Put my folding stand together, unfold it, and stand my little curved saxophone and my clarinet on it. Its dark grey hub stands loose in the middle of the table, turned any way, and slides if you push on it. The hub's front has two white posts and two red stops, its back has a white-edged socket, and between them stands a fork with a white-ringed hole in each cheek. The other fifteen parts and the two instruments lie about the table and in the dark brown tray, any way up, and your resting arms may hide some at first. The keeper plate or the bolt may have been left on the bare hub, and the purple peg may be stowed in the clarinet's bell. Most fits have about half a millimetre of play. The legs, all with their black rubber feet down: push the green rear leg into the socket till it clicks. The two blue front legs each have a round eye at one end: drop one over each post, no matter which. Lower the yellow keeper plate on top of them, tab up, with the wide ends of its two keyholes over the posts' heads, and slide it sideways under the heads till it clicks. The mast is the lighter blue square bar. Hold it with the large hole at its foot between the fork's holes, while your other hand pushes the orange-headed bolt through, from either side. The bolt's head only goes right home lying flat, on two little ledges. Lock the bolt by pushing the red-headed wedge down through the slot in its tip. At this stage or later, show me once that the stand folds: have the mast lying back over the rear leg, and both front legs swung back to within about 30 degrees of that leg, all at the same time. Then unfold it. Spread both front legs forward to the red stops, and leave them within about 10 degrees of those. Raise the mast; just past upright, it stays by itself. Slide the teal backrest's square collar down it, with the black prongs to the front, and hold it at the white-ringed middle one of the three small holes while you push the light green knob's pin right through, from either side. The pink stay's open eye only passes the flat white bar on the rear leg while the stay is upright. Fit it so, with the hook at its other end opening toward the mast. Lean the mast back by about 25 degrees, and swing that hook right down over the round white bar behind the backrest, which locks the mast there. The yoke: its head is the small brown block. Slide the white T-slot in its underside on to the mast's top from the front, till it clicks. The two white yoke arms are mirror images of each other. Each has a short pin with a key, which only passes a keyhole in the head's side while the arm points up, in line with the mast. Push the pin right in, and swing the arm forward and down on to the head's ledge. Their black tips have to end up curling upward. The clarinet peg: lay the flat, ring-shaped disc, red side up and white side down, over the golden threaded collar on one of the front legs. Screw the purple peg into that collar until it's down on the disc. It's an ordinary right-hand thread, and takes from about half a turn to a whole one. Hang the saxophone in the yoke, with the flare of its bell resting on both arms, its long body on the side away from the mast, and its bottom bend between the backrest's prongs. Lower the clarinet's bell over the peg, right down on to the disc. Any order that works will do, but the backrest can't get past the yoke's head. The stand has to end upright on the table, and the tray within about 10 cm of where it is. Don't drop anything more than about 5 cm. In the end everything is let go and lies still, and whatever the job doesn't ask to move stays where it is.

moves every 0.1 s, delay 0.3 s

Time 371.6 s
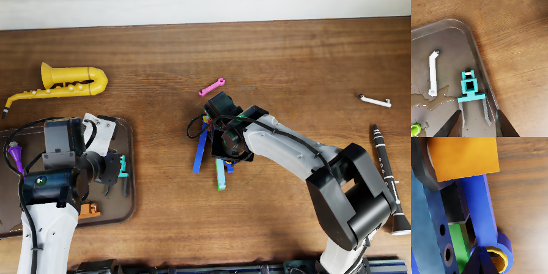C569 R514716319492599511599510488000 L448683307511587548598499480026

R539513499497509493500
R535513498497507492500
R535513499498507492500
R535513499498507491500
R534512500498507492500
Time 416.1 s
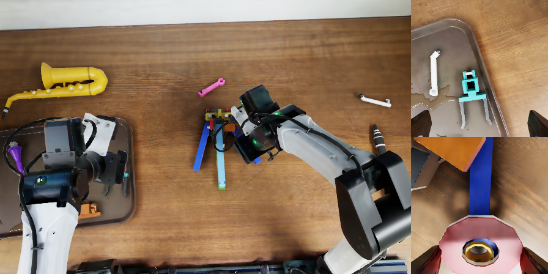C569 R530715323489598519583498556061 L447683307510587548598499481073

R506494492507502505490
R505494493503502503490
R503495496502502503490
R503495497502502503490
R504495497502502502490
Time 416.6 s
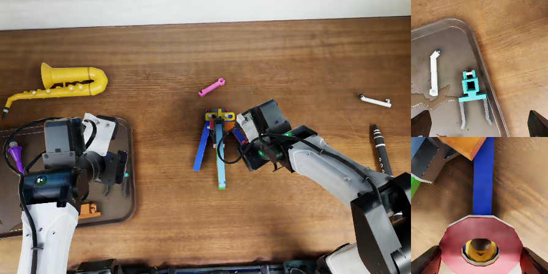C569 R531714321483594530583497556061 L447683307510587548598499481073

R504495496501502502490
R503495498
R502496500
R502499500
R502500500
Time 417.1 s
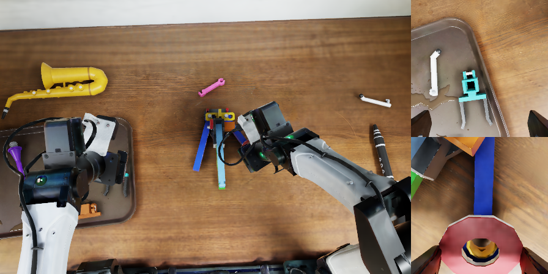C569 R531714321482593531583498555061 L447683307510587548598499481073

hold
hold
hold
hold
R501501500
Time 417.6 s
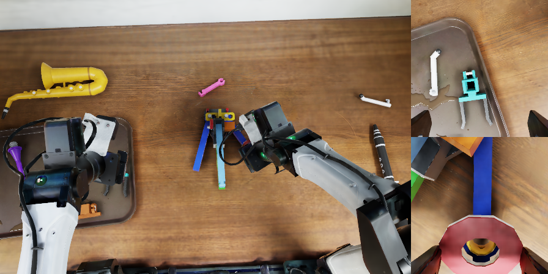C569 R532713321482593531584498554061 L447683307510587548598499481073

R502503499
R502505499499500499490
R501506500
R500506501498500499490
R500508501
R499510501497500498490
R499512500496499498490
R499511501497499498490
R499509501
R499509501497500498490
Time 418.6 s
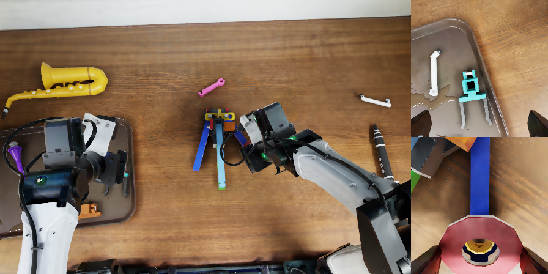C569 R532714320482593531584498554061 L447683307510587548598499481073

R499509501497500498490
R499508501
R499508502
R499508501
R499508501
R499508501
R499508501
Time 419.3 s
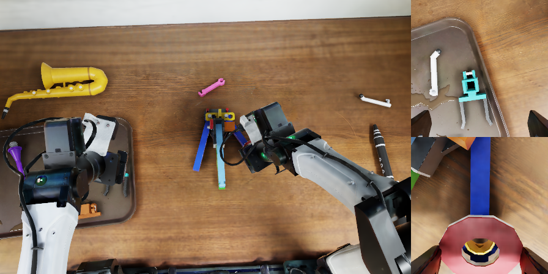C569 R532714320482594530584499554061 L447683307510587548598499481073

R499508501
R499508501
R499508501
R499509500
R498510500
R498510500497499498490
R498511500497499498490
R498511500497499498490
R498511500497499498490
R498511500497499498490
R498511500498499498490
R498511499498499498490
R498511499497499498490
R498511499497499498490
R498511500498499498490
R498511500498499498490
R498511499498499498490
R498511499498499498490
R498511499497499498490
R498511499497499498490
R498512499497499498490
R497513499497498498490
R497514499497498498490
R496514499497498498490
R496514498496498498490
R497514498496499498490
R497514499497499498490
R498514499497499498490
R498514499497499498490
R498514499497499498490
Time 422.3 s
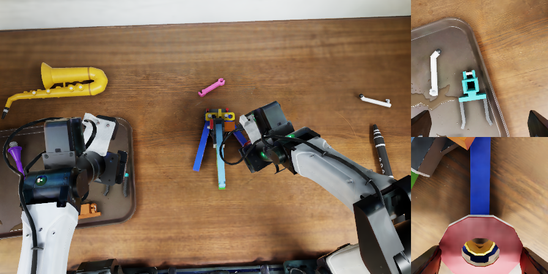C569 R532715320483594529584499554061 L447683307510587548598499481073

R498514499497499498490
R498514499497499498490
R497514499497499498490
R497514498497498498490
R498514499497499498490
R498514499497499498490
R498514499497499498490
R497515498497498498490
R497515498496498498490
R497516498496498498490
R497517498496498497490
R497517498496498498490
R497516498496498498490
R497516497496498498490
R497515497497498498490
R497515497497498498490
R497515497496499498490
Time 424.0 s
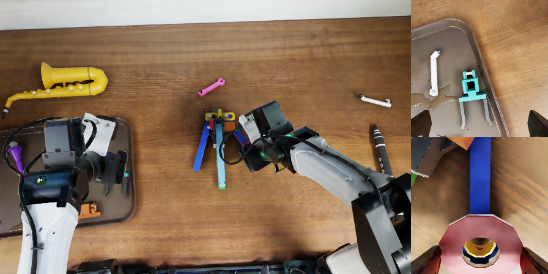C569 R532715320483594528584499554061 L447683307510587548598499481073

R497515497496499498490
R497515497497498498490
R497515497497498498490
R497515497496498498490
R497515497497498498490
R497515497497498498490
R497515497497498498490
R498514497497499498490
R499513497497499498490
R499513498497499498490
R498513499497499498490
R497513500497499498490
R496514501497498498490
R496514502497498498490
R495514503497499498490
R495514503497499498490
R496513502498499498490
R497514499498499498490
R497514499497499498490
R498513498497499498490
R498513499498499498490
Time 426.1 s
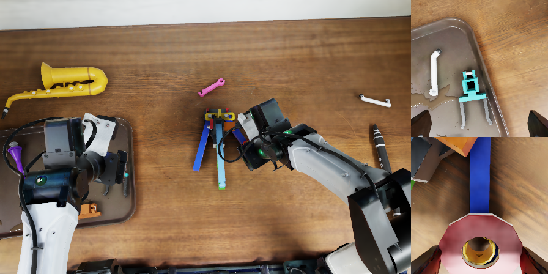C569 R531716322483595528584499554061 L447683307510587548598499481073

R498513499498499498490
R498514499497499498490
R497513499497499498490
R497513499498499498490
R497513499498499498490
R498513499498499498490
R498513499498499498490
R499508499498499499490
R500503500500500500490
R499503500500499500514
R498503499500499500512
R498503499499499500508
R498504498
R498504498
R498504498
R499504498
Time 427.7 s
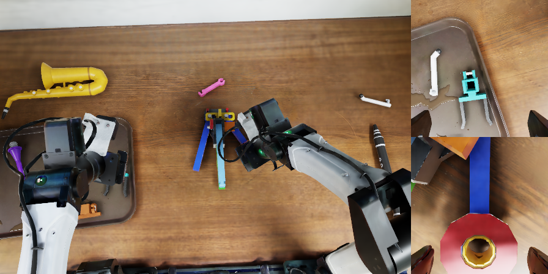C569 R531716322483594528584499554073 L447683307510587548598499481073

R499503498
R499502499
hold
hold
hold
hold
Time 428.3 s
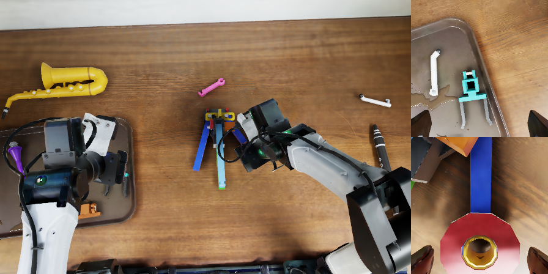C569 R531716322483595527584500554073 L447683307510587548598499481073

R502489497 L487498497497496498500
R504479494 L473496494494492496500
R506471494502501501500 L464497497493491495461
R505461500506502502500 L464498501495494495461
R505459502507502503500 L465500502496496495482
R512460502507505503500 L466503503497498495500
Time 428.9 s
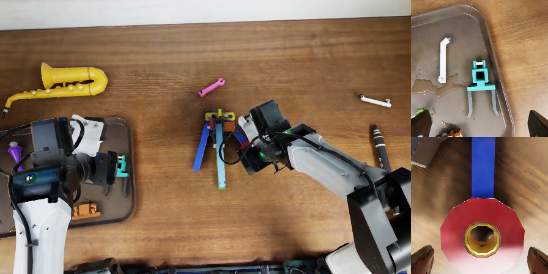C569 R533716318485596523584500554073 L440684305507590543600497491064

R518458503509507504500 L465504504498499495500
R522456503510508504500 L466506504498499495500
R527460501510508504500 L466507505498499495500
R530466498508508504500 L466508506498500496500
R532471496507508503500 L466508506498499496500
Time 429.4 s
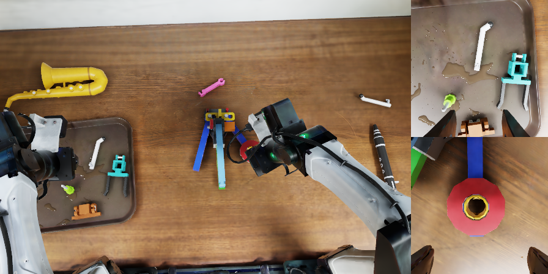C569 R537705316484595528586500551073 L422686304506593536600492505035

R533476493506506502500 L466510506498499496500
R533477492506505502500 L465511507498498496500
R533478492506505502500 L465512507498498496500
R530479492506504502500 L465514507497497496500
R526480491506503502500 L465515507497497496500
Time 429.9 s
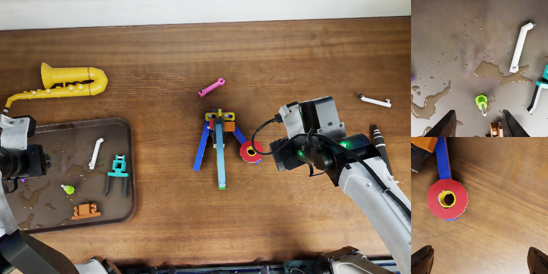C569 R549692316484590539592500539073 L405690305507595531598488514035

R524481491505502501500 L466516506497497496500
R515486493504500501500 L466519506496495496500
R506491496503499500500 L468520506496495496500
R501493498 L472519505496495496500
R501494498 L478516503496495497500
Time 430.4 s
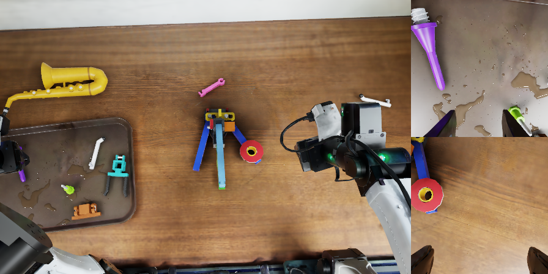C569 R561685314485587546595500530073 L389697308509596526596485523035

R501494497 L483514503497495498500
R501494498 L488513503497495498500
R501495498 L490512502497495497500
R501497499 L492511502497496497500
R501498500 L493510501498496498500
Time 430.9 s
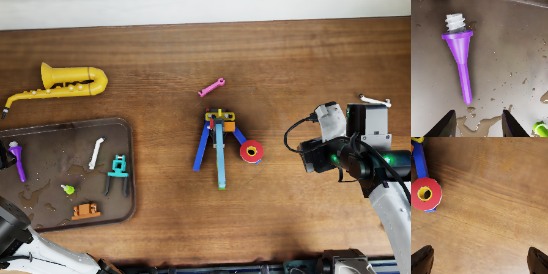C569 R562684314484587547595500531073 L378704310511597522594483529035

L494509501498496498500
L494509501498496498500
L493509501498496498500
L495509501498497498500
L497506500499497498500
